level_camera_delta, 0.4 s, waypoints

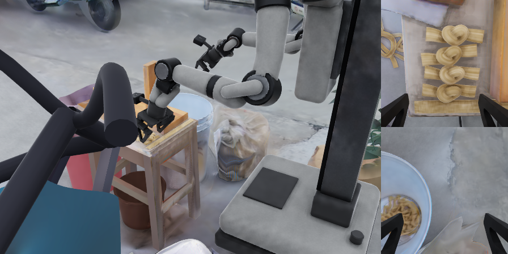R 46 640 1636, -57 67 48, 46 -22 86, 89. L -127 659 1085, -23 96 18, 62 0 79, 77. Base. Camera 691, 0 50 86, 100 0 0

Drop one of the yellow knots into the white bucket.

R500500500 L500519500500500500501 B500500500
